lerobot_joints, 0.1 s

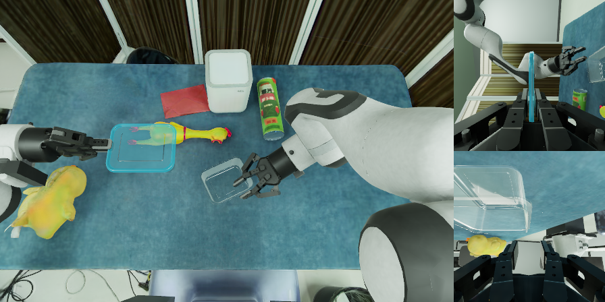R joints 8 24 -5 -129 56 103 -21, 387 -42 102, -44 76 -47, -87 -50 0, 30. L joints -64 -81 96 -136 -6 111 146, 416 270 298, 4 -100 0, -1 0 -100, 9. Camera 193 3 840, 38 1 -93, 4 -100 1
{"right_j1.pos": 7.9, "right_j2.pos": 23.9, "right_j3.pos": -4.6, "right_j4.pos": -129.3, "right_j5.pos": 55.9, "right_j6.pos": 102.7, "right_j7.pos": -21.1, "right_grip.pos": 36, "left_j1.pos": -63.7, "left_j2.pos": -81.1, "left_j3.pos": 95.6, "left_j4.pos": -136.2, "left_j5.pos": -5.9, "left_j6.pos": 111.3, "left_j7.pos": 145.6, "left_grip.pos": 10}

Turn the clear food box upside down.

{"right_j1.pos": 8.1, "right_j2.pos": 24.7, "right_j3.pos": -4.5, "right_j4.pos": -129.4, "right_j5.pos": 56.3, "right_j6.pos": 103.3, "right_j7.pos": -21.7, "right_grip.pos": 36, "left_j1.pos": -63.6, "left_j2.pos": -81.2, "left_j3.pos": 95.6, "left_j4.pos": -136.3, "left_j5.pos": -6.0, "left_j6.pos": 111.2, "left_j7.pos": 145.7, "left_grip.pos": 1}
